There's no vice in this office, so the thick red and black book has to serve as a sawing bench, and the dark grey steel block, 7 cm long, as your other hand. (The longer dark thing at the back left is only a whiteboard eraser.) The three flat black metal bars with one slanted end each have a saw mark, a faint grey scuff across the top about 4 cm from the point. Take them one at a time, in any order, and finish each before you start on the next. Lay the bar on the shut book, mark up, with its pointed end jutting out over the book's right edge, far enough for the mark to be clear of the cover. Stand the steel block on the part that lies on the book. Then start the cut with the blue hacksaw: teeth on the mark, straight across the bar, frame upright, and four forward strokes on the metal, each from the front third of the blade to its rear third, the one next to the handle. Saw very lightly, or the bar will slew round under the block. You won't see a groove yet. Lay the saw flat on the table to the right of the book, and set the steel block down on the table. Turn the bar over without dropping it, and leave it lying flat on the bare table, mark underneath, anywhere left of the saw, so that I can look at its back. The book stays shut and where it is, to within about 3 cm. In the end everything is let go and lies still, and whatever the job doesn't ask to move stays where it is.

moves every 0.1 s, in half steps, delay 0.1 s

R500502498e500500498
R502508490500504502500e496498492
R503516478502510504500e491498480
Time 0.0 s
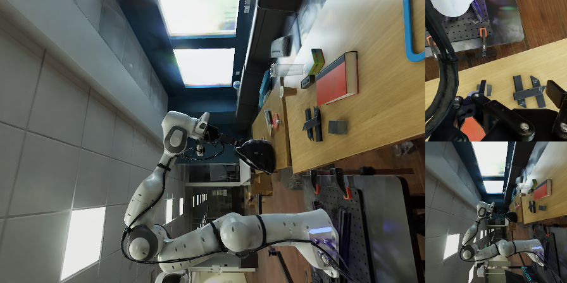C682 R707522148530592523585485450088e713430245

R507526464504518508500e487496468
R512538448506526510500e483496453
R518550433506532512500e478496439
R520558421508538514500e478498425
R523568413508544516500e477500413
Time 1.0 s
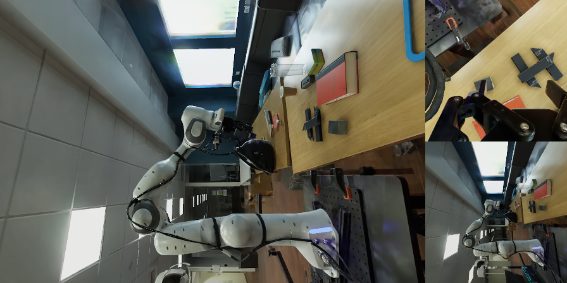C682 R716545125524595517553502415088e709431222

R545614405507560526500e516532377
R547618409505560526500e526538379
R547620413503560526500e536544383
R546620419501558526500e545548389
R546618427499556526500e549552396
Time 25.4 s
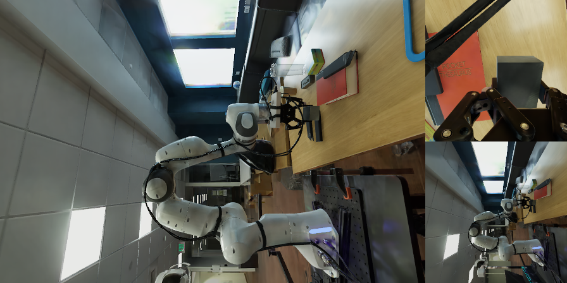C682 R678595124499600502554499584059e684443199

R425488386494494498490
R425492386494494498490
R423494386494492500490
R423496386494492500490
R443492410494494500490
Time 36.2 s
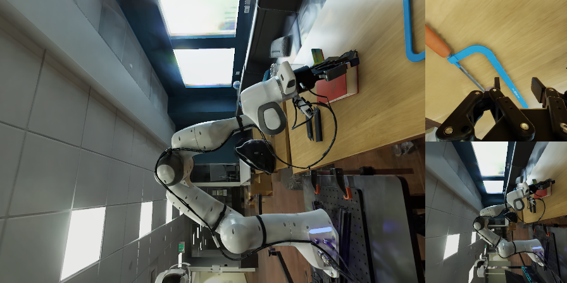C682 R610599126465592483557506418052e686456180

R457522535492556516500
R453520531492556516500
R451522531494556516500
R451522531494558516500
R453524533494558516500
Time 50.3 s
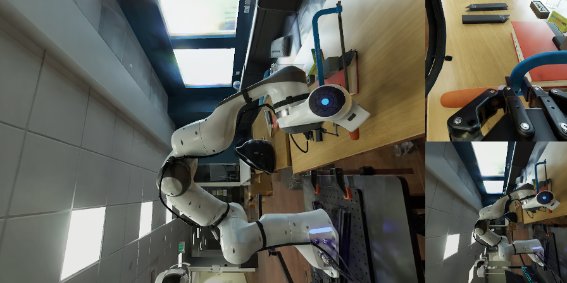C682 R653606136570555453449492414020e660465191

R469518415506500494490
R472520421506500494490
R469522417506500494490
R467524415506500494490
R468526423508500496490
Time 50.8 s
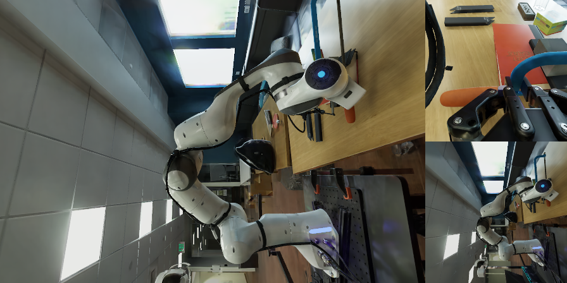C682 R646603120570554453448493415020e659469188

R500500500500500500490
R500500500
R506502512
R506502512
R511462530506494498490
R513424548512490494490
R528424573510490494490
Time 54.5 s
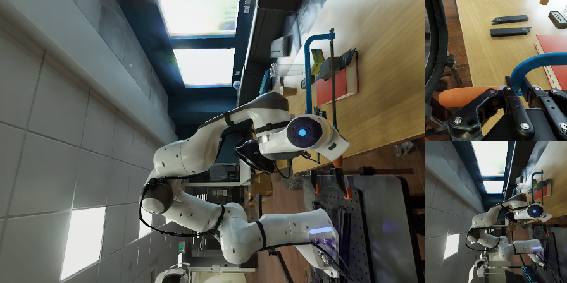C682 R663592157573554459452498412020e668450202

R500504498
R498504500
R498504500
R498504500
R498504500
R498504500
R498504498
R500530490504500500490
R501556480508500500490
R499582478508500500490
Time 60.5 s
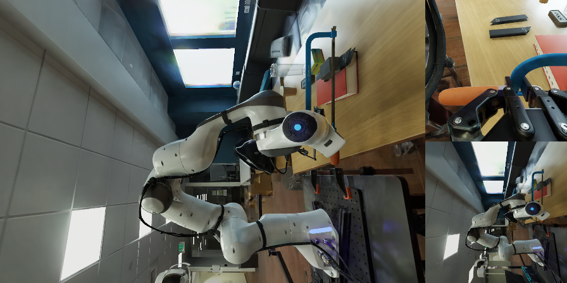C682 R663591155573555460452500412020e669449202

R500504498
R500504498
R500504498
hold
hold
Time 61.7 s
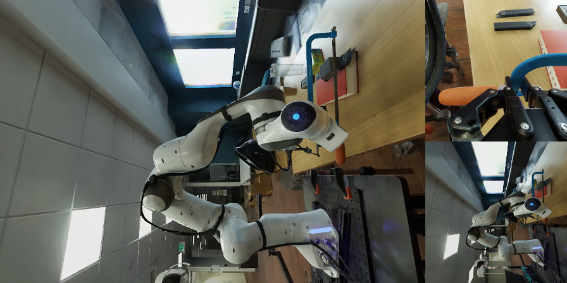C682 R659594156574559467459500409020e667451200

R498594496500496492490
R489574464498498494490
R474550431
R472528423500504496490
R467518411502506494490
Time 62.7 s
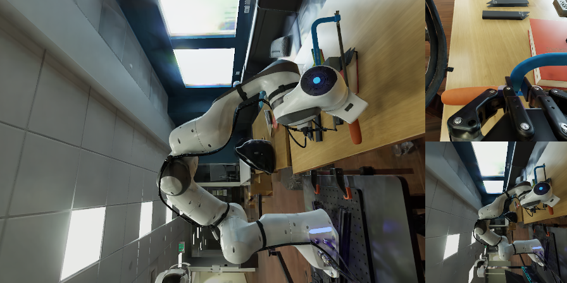C682 R651604140575559469464497407020e661465190

R473520411506508492490
R471522407506508492490
R475524417506506492490
R473526411504506492490
R471526405504506492490
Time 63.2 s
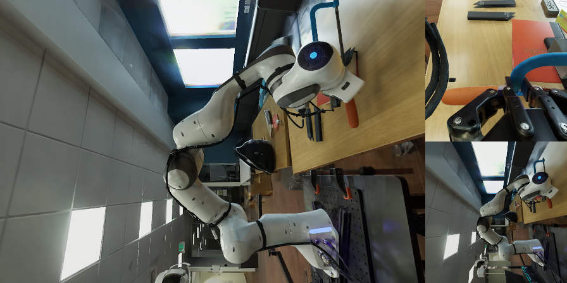C682 R646603126575558469464498407020e659470187

R473528417504506492490
R476500421506506494490
R476470425506506494490
R493458466504506494490
R512448510502504494490
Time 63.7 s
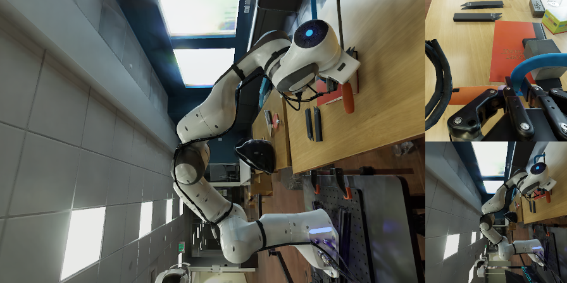C682 R641600114575559469462499407020e659474184

R525446545502502492490
R536454575502502492490
R543462591500502492490
R551468599498502494490
R544474579496502494490
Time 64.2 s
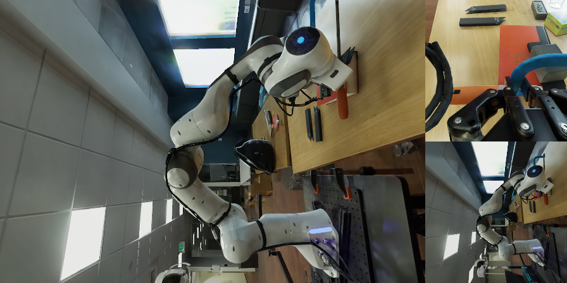C682 R643597122575559470461501408020e661468187

R542478579
R540480579
R543482589
R534482571
R536480573
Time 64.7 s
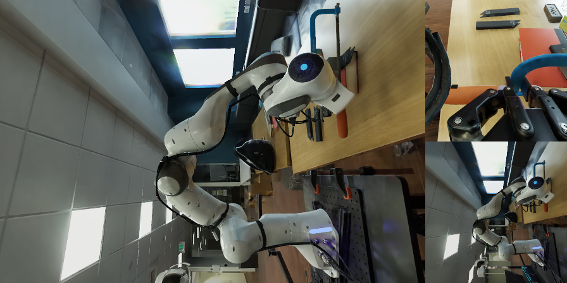C682 R650596137576557470462502408020e663462191

R536480577
R541482587
R532482569
R530504561
R528526555
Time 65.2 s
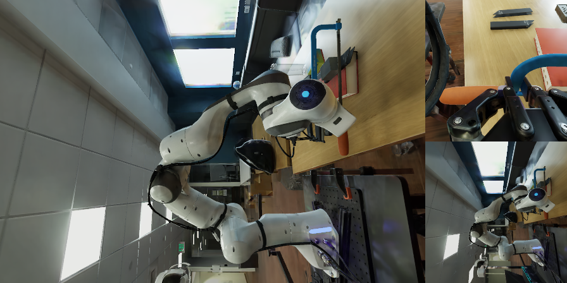C682 R655596151576557469461502408020e664457195

R523528541
R517548524
R506566506
R489556466
R478544437
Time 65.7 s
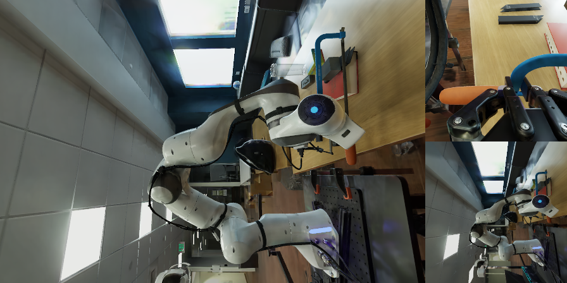C682 R658602157576557469463500407020e663458195

R474532427
R467524413502506496490
R465520405504508496490
R469518417506508494490
R469518411506508494490
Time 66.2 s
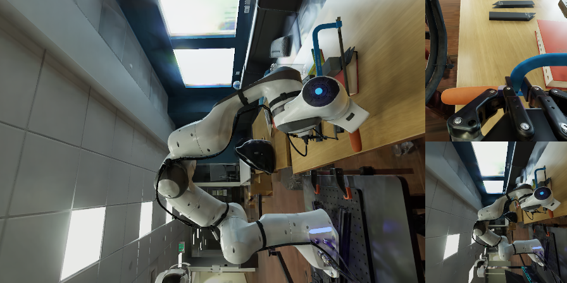C682 R654604146575558469464498407020e661463192

R469518407506508492490
R473518417506508492490
R473520411506506492490
R471522405504506492490
R473524415504506492490
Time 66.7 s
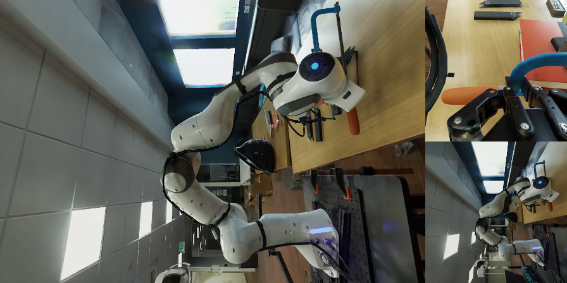C682 R648603133575558469464498407020e660467189

R471524409504506492490
R469526405506508492490
R473528415506508494490
R476498419506506494490
R478470425504506494490
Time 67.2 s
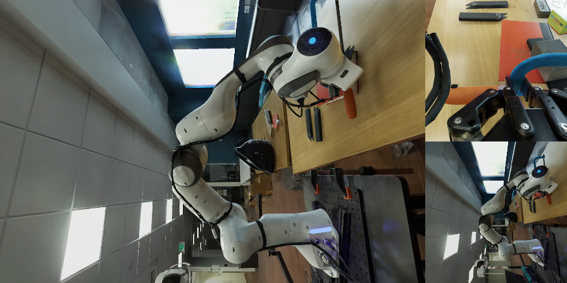C682 R643602119575558469463498407020e658473185

R493458466504506494490
R512448510502504492490
R525446543500502492490
R534454573502502492490
R543462591500502492490
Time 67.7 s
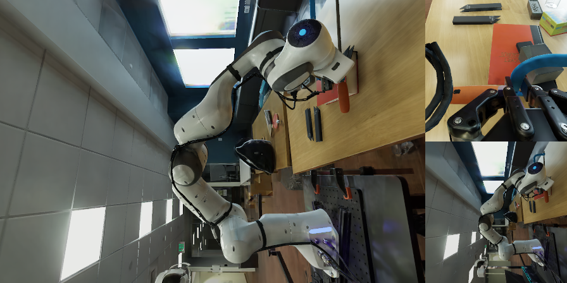C682 R641598116575559469462500408020e659472185

R549468601498502494490
R544474579496502494490
R542476579
R540478579
R543482589
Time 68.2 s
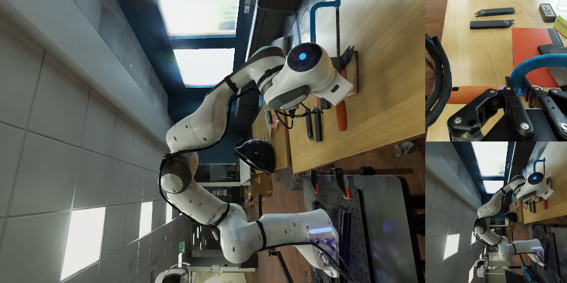C682 R647596131576557469462502408020e662464190

R534482571
R534482569
R532480565
R532482563
R528482557
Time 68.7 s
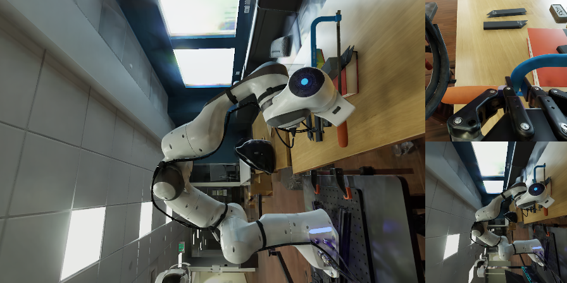C682 R653596144576557469461502408020e663459194

R524482549
R519482535
R515482530
R513480524
R513480522
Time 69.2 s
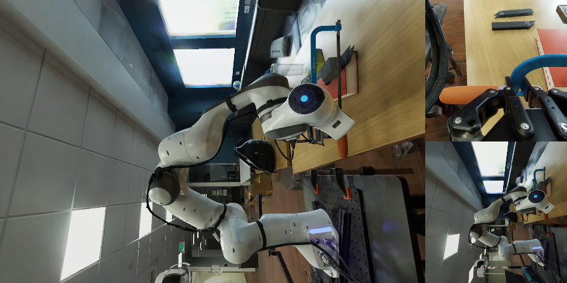C682 R656595152576557469461502408020e665455197

R511480522
R511480522
R511480524
R509480518
R504482514
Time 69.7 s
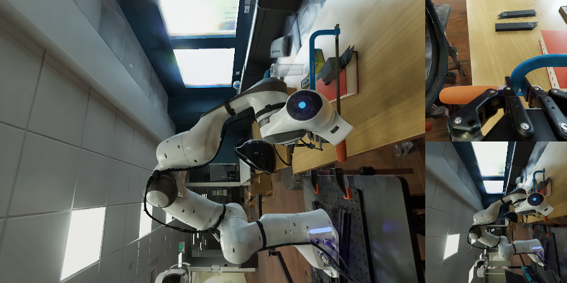C682 R658594155576557469461502408020e666454198

R502484508
R502486506
R502488506
R502488506
R502488504
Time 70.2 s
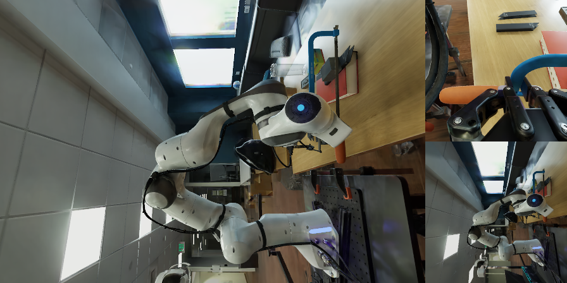C682 R658593156576557469461502408020e666453199

R502490502
R502494498
R502498496
R502502496
R502504498
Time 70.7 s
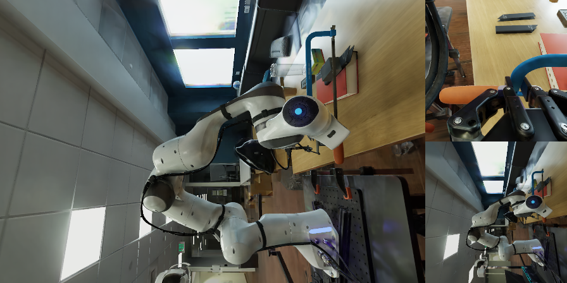C682 R658591156576556467461500408020e667451201

R500504500
R498504500
R498504500
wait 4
R482518505502490500490
R466534507502482500490
R450546508500474498490
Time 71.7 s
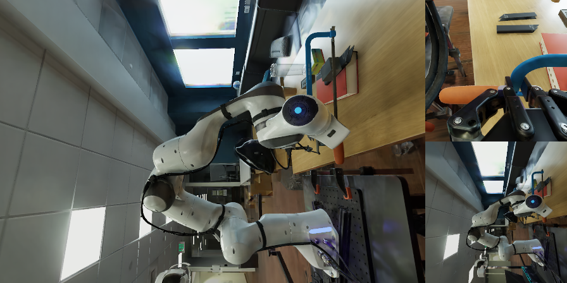C682 R658592157576557469463500407020e666452200

R442554506500470496490
R456568499498478494490
R472580493498486492490
R481560463498492492490
R482538433498494492490
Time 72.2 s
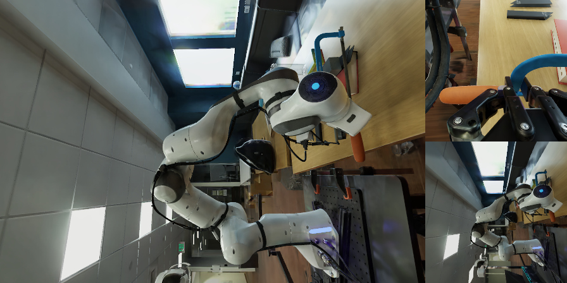C682 R650602158578559479474500403020e660461195

R484520426500498494490
R481514413504500494490
R483510404504502494490
R485510416506504494490
R485514410506504494490
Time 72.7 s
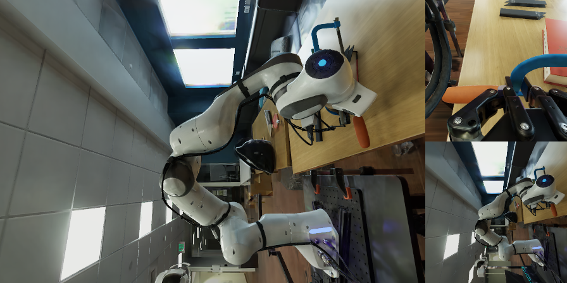C682 R646604147579558480478498403020e657468192

R485514404506504494490
R489516414506504494490
R487518406506504494490
R487520400506504494490
R489520412506504494490
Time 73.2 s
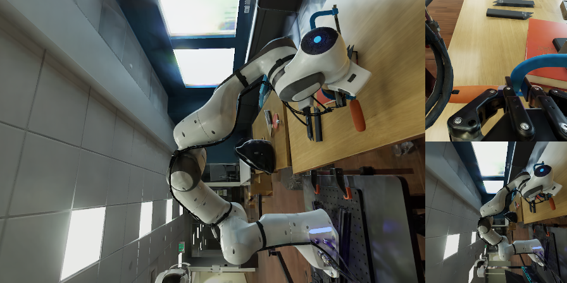C682 R643603133579558481477498403020e656473188

R489522404504502494490
R487522400504502494490
R489524410504504494490
R491498414504504494490
R492472418504504494490
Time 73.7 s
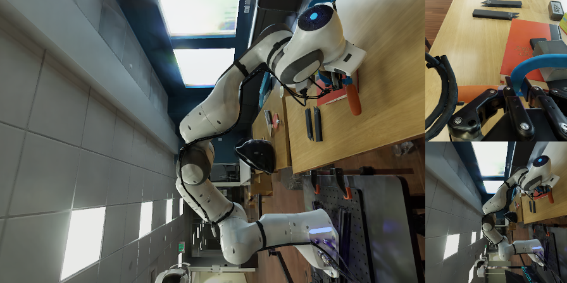C682 R639602119579558481477499403020e655479185

R500462434508514506490
R508454450510524516490
R513454470515532526490
R516450488517536532490
R497458520517526535490
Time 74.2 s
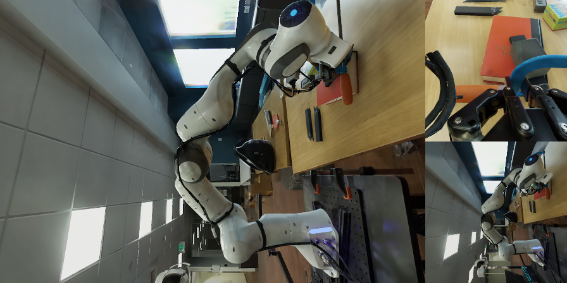C682 R636598110572566476468501405020e658476183

R475470545517518535490
R468480555515510532490
R454492565517506532490
R446498568519504533490
R452500557517504534490
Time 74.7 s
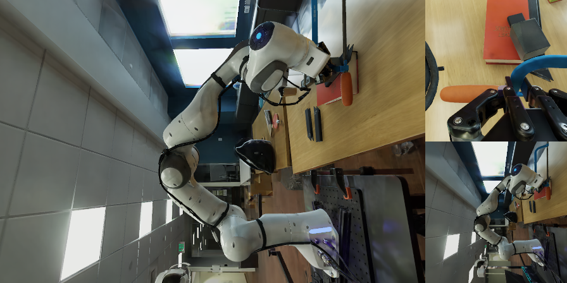C682 R628595118554581478460502409020e667463185

R450498554517502534490
R448496554519502535490
R451494549517502534490
R446496552517502535490
R444500554517500537490
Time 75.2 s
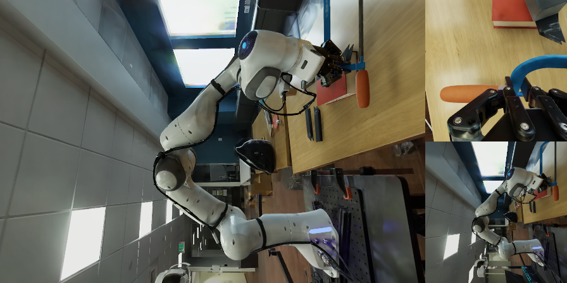C682 R616597129535593487459503409020e671459186

R449502548517500534490
R453516545517502535490
R453532543517502539490
R461532535515502536490
R465552531517500535490
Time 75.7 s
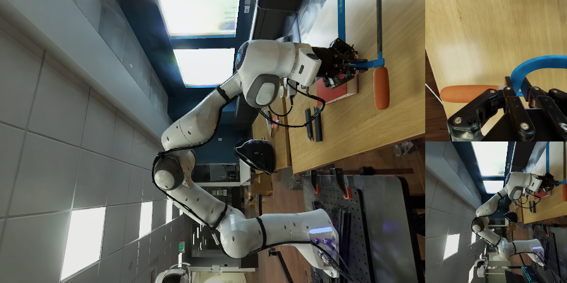C682 R605600139515599497458503409020e674459184

R463566527517500537490
R463572523517500537490
R465578521519500541490
R466574517521500543490
R470558509517500539490
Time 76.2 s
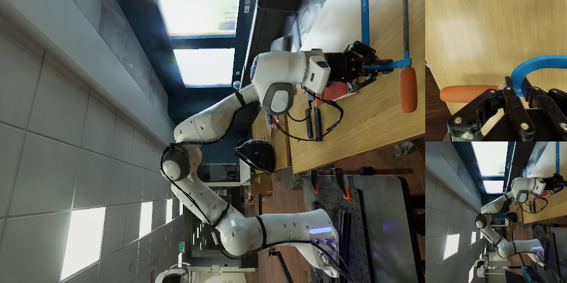C682 R601612145495600507458504409020e678465176

R476546501519498543490
R478536497519498545490
R478520495515498540490
R480518493515498542490
R480514495515498540490
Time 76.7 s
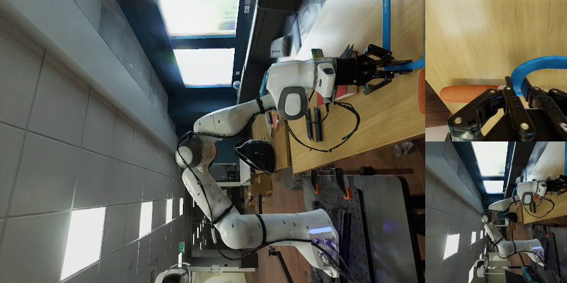C682 R600622146475595518457505410020e688477165

R480512499515498540490
R480508501513496532490
R478508501513496532490
R476512501513496532490
R476514501513496536490
